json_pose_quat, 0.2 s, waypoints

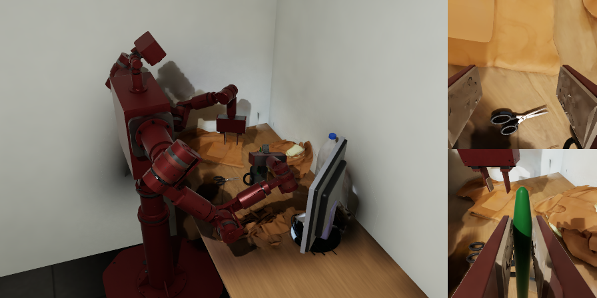R 475 -94 229, 17 90 -39, 97 -23 -11, 11. L 456 185 127, 0 0 -100, 86 -51 0, 52. Camera -256 -1452 1305, 31 76 -56, 93 -38 0
{"right": {"position": [0.475, -0.094, 0.229], "rotation": [0.379, -0.673, -0.494, -0.401], "gripper": 0.011}, "left": {"position": [0.456, 0.185, 0.127], "rotation": [0.002, 0.869, 0.495, 0.000], "gripper": 0.052}}

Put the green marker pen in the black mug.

{"right": {"position": [0.493, -0.043, 0.227], "rotation": [0.407, -0.628, -0.500, -0.436], "gripper": 0.000}}
